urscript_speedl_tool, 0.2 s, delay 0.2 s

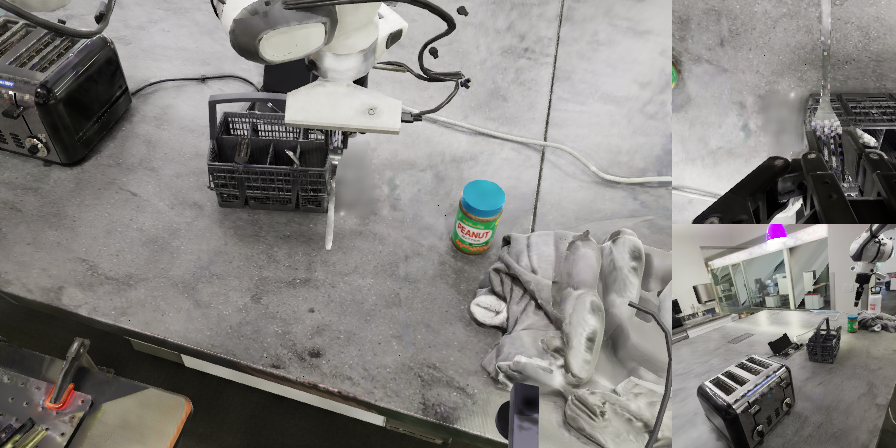R 1 579 663, -2 98 21, -100 -4 6, 22. Camera 853, 0 76 65, 100 0 0

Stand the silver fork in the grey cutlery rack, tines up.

speedl(in_tool([-0.114, 0.077, -0.041, -0.07, -0.69, -0.04]), a=5)
rq_move(254)
